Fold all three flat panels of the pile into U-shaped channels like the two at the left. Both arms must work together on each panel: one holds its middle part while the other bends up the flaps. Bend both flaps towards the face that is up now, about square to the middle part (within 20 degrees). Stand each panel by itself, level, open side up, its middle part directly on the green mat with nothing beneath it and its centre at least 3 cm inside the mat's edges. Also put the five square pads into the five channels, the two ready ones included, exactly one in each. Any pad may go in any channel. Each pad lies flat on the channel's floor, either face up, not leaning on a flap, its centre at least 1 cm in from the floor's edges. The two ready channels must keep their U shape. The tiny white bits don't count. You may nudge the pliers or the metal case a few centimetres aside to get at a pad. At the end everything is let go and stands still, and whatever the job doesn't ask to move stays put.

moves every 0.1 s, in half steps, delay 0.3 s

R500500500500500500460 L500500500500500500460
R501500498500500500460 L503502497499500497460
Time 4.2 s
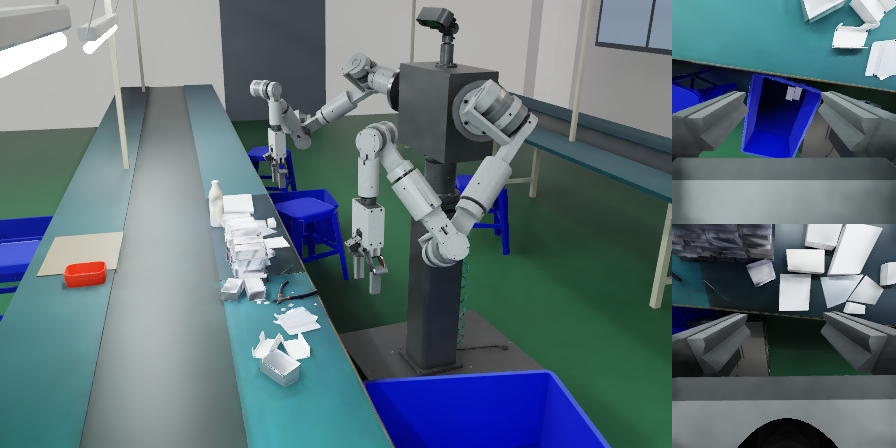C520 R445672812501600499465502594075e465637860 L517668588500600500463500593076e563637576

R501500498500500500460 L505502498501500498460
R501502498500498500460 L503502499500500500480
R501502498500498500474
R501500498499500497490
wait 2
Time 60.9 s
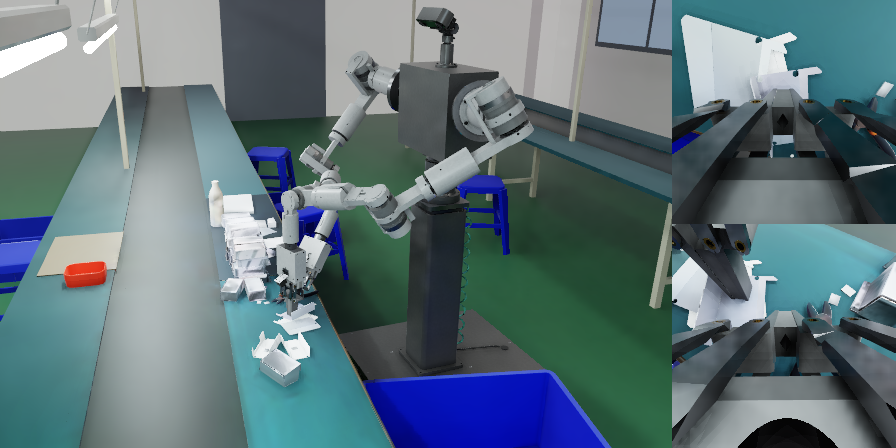C520 R462728688458577452424499565000e491654805 L466729671499600500435499576000e526626628

R506490494
R506488494
R505492493
R504498495
R503498497
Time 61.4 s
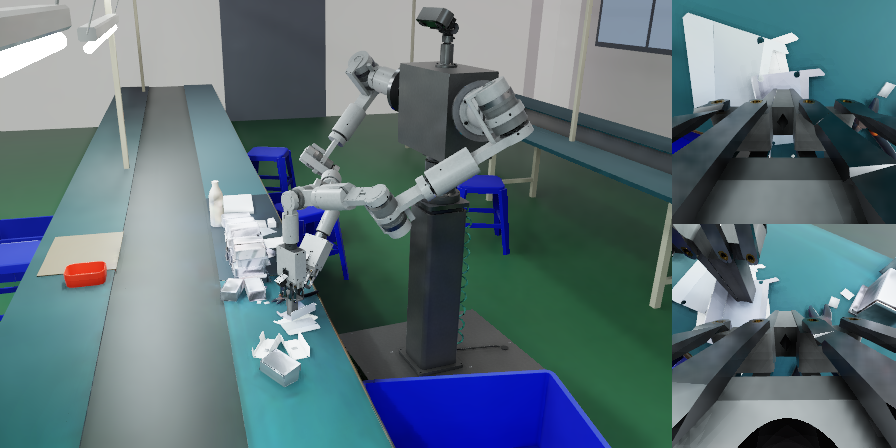C520 R463726687458577452424499565000e492654804 L466729671499600500435499576000e527626628

R501498496
R503500497
R503500497
R503498497
R503498497
R503498497
R503500497
R503500497
R501498496
R501500509498504499500
R501502522498508499500
R497502520500508500500
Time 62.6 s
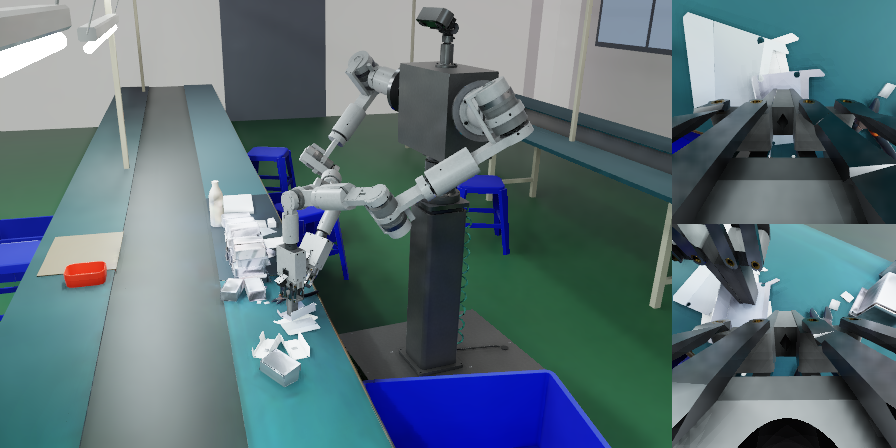C520 R463725687458577452424499565000e492654804 L466729671499600500435499576000e527626628

R498510510
R499516504
R506512496
R510504489
R513496488
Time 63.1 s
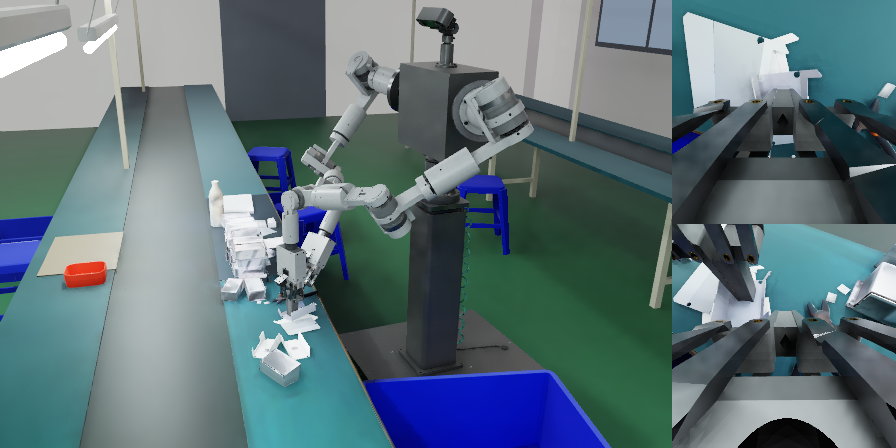C520 R464726689457577453427501568000e493655806 L466729671499600500435499576000e527626628

R512492490
R509492493
R507490492
R507490492
R510488491
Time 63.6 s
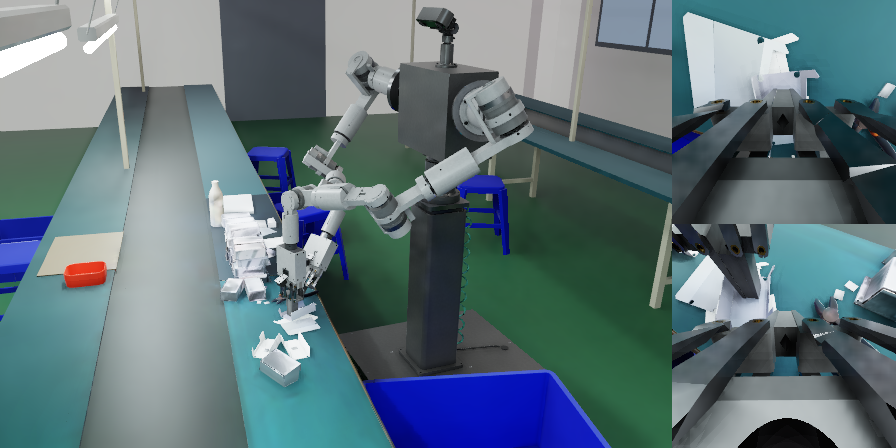C520 R466726687457577453427501568000e495655804 L466729671499600500435499576000e527626628

R506492494e490492492
R501496498e489494496
R492498505
R487498512
R491488518
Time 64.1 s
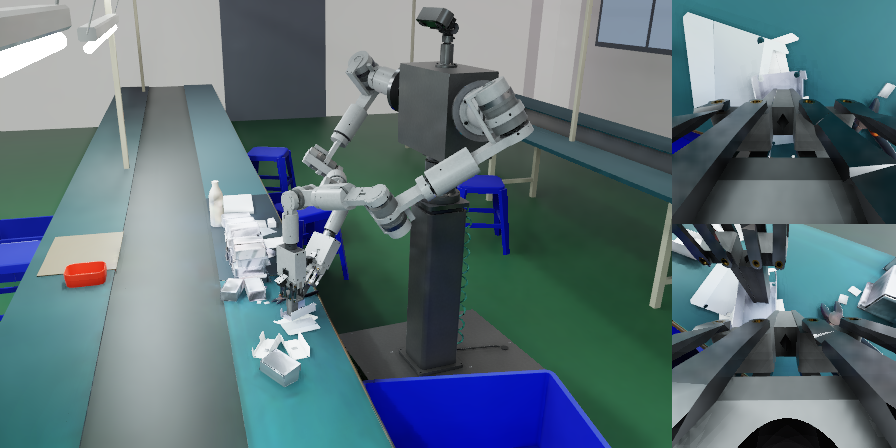C520 R468724685457577453427501568000e494654802 L466729671499600500435499576000e527626628

R499480521
R510466525
R520452528
R511472517
R501496504
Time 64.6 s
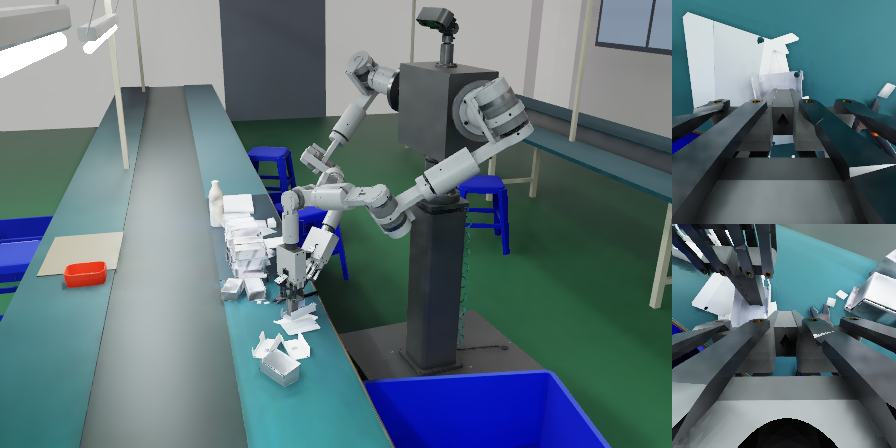C520 R467720689456576452427501568000e492654805 L466729671499600500435499576000e527626628

hold
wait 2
R497500514e495502513
R487498555504496495500e479506552
R478496601505492491500e465508596
R478488630505490491500e461504626
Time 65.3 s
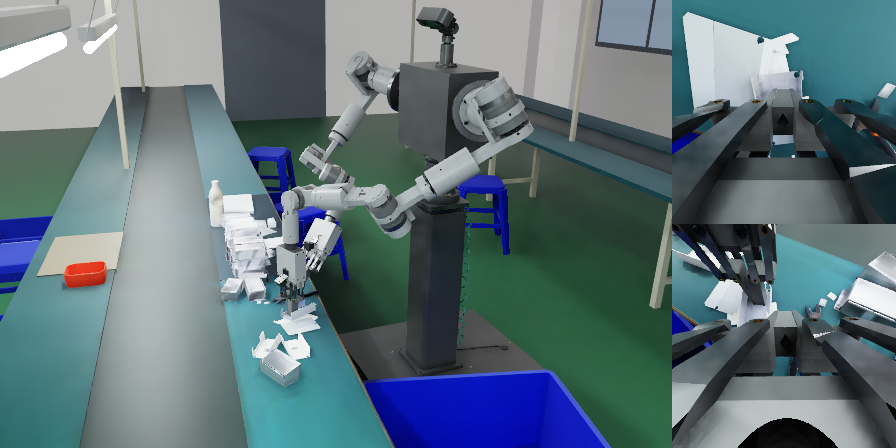C520 R469715693456576452427501568000e491655810 L466729671499600500435499576000e527626628

R484482639508486495500e464496634
R492478623507486498500e473490616
R497486580504490499500e484490575
R499496533e494494530
R500500506
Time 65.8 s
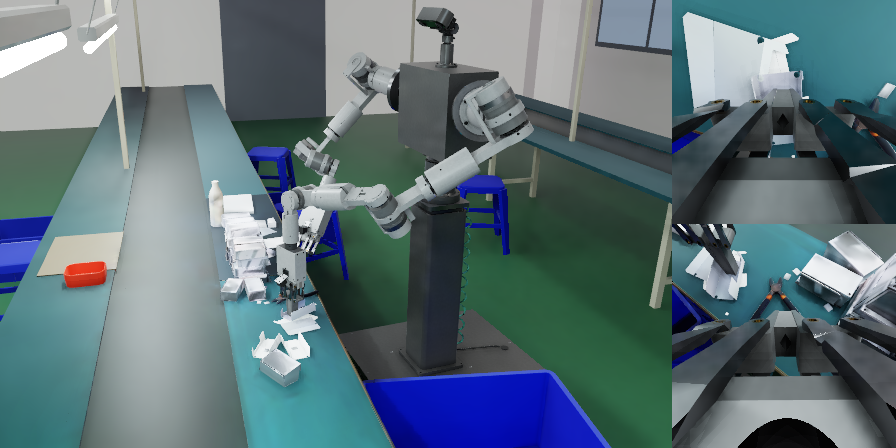C520 R465711721466581453420501560000e483656833 L466729671499600500435499576000e527626628

hold
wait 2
L500466500
L500428500
L500448500500500500520
L499482497500500500520
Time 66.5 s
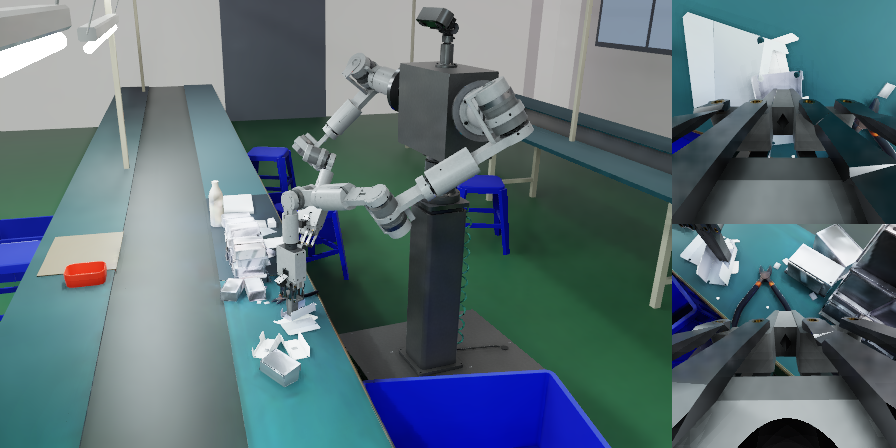C520 R464710729467582453418500558000e481654842 L466728671500600500435500576000e526626628

L498496499500500500517
hold
hold
hold
L505500498497500503500e503504499
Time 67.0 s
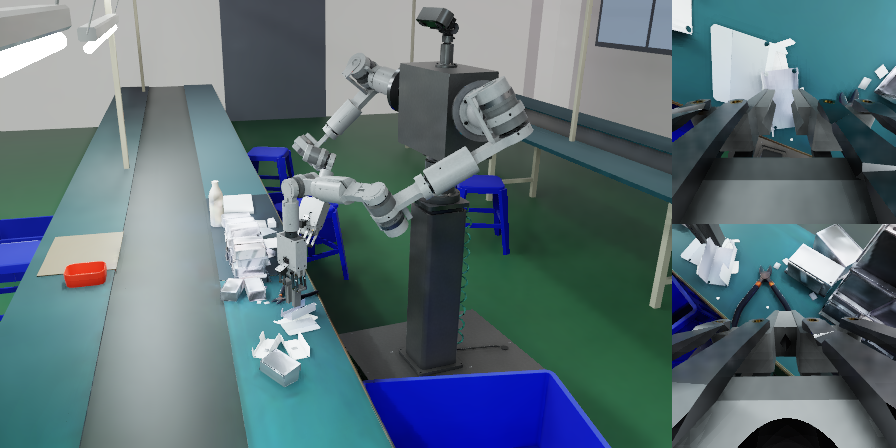C520 R464710729467582453418500558000e481654842 L467720671500600501434499575019e525624624

L513504492489498507500e510512497
L522506491481494512500e515518501
L527504495479492518500e517524500
L528500499482492521500e520526499
L524496504487494519500e518524498
L515496505493498512500e511514500
